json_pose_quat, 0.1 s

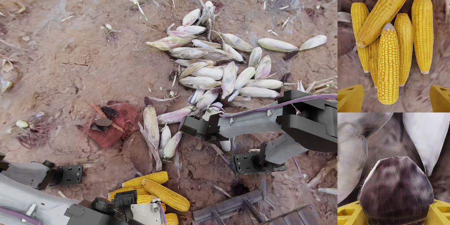R 177 -178 254, 50 -5 -87, -47 -85 -23, 48. L -131 84 403, 2 -17 -99, -100 -9 -1, 63. Camera -81 -1 991, 41 -6 -91, -7 -100 4
{"right": {"position": [0.177, -0.178, 0.254], "rotation": [0.049, -0.928, 0.267, -0.253], "gripper": 0.048}, "left": {"position": [-0.131, 0.084, 0.403], "rotation": [0.055, 0.734, -0.673, 0.066], "gripper": 0.063}}

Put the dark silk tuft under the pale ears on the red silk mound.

{"right": {"position": [0.165, -0.169, 0.311], "rotation": [0.048, -0.929, 0.267, -0.251], "gripper": 0.046}, "left": {"rotation": [0.055, 0.734, -0.673, 0.067], "gripper": 0.064}}
